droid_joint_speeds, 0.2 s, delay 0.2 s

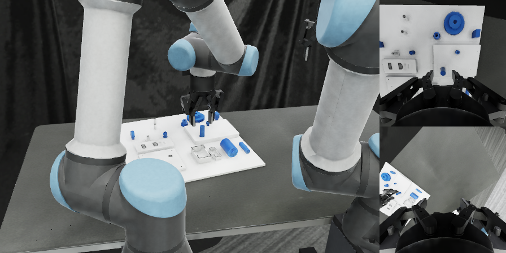R joints -204 -117 117 -89 -90 18, 323 -246 307, -1 0 -100, -67 -74 1, 85. L joints -217 -73 114 -131 -90 -46, 497 38 77, 0 0 -100, 14 -99 0, 49. Camera -603 313 661, 86 -19 -47, -21 -98 0

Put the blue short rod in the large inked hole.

[0.00, 0.00, 0.00, 0.00, 0.00, 0.00, 0.00, -0.03, 0.02, 0.05, -0.07, 0.00, 0.02, 0.67]
